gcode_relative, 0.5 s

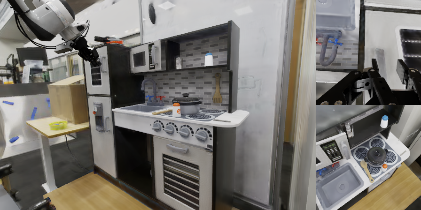R 651 301 257, 70 1 -72, 1 100 2, 36. Camera 109 -468 146, 82 56 -15, 56 -83 -3

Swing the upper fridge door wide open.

G91 G1 X2.0 Y-0.1 Z-2.7 A0.0 B0.1 C0.0 S35.8
